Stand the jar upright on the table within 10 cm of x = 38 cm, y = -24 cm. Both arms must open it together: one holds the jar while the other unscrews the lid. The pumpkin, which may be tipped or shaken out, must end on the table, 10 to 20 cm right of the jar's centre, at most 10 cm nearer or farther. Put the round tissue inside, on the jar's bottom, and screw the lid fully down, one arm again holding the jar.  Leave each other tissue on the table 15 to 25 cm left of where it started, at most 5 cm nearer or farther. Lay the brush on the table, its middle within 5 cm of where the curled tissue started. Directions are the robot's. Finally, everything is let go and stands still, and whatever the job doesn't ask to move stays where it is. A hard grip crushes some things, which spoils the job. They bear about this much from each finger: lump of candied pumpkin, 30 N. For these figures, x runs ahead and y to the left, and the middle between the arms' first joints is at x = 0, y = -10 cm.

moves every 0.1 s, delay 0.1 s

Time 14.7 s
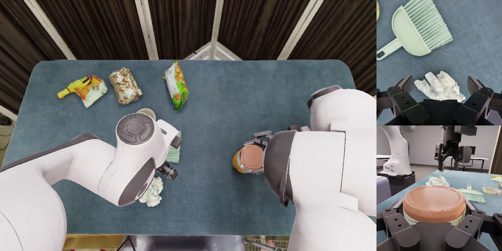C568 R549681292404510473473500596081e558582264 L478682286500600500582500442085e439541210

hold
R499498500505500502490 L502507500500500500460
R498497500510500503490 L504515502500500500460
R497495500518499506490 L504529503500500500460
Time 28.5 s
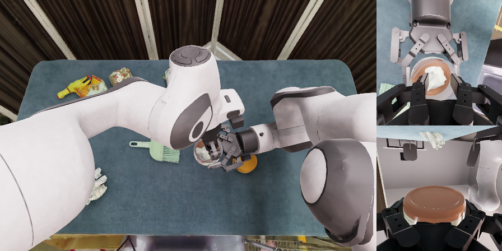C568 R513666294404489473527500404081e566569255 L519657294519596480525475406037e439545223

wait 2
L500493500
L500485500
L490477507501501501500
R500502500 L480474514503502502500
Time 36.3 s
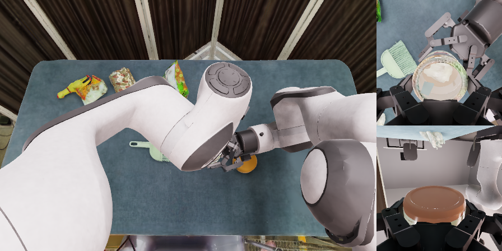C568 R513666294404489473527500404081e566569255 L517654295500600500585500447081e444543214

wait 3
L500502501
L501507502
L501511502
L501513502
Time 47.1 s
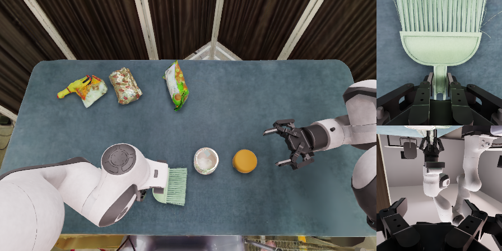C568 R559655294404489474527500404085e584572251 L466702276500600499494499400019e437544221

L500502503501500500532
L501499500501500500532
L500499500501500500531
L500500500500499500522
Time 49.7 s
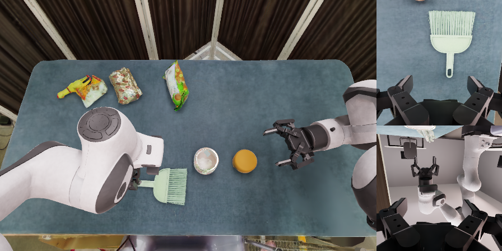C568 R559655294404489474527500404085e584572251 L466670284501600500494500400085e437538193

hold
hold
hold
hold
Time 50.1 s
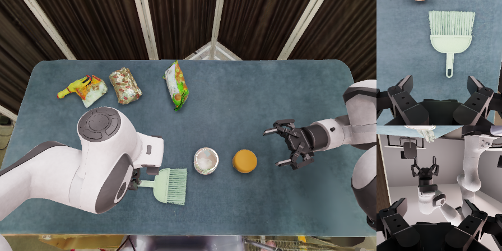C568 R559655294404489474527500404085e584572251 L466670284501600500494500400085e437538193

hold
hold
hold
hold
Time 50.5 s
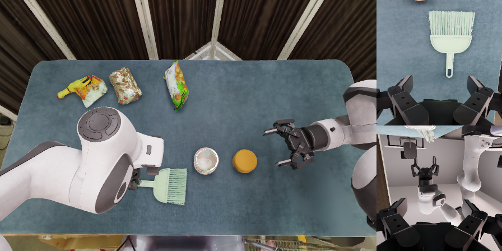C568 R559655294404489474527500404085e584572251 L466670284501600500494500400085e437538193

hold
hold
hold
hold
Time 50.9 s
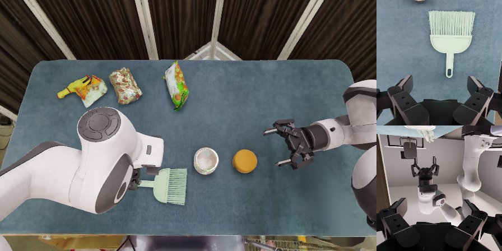C568 R559655294404489474527500404085e584572251 L466670284501600500494500400085e437538193

done
